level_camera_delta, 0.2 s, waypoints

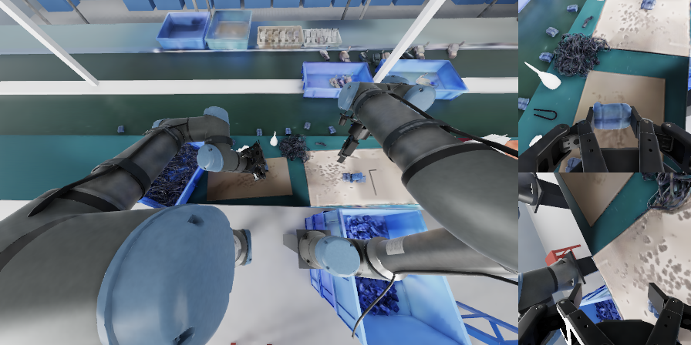R 348 591 298, -32 79 -53, 44 62 65, 87. L 10 611 277, 53 80 28, 29 13 -95, 48. Camera 759, -2 93 37, 100 2 0

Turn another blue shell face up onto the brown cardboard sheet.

R509507498505496494501 L488510499497502506460
